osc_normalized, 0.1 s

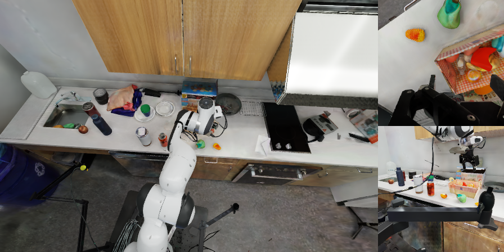R 771 -8 429, 27 -2 -96, 21 98 4, 88. Camera 188 -96 1340, 49 18 -85, 36 -93 1

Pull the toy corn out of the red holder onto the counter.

done
